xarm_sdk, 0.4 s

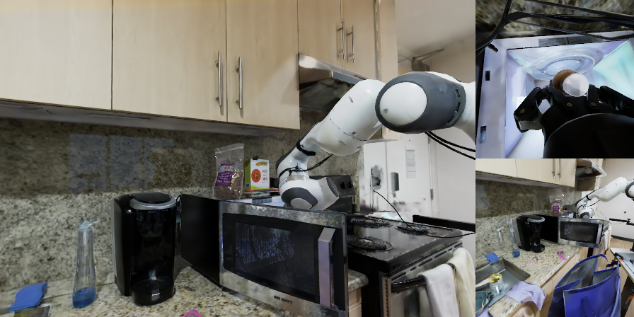R 669 -350 146, 80 -23 -56, 35 93 13, 64. Camera 290 522 395, 48 -87 4, -88 -48 -1
arm.set_servo_cartesian([669.1, -349.8, 146.0, 166.9, 55.2, 148.3])
arm.set_gripper_position(626)

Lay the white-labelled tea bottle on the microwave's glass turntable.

arm.set_servo_cartesian([727.1, -372.8, 117.2, 160.7, 57.3, 141.8])
arm.set_gripper_position(238)
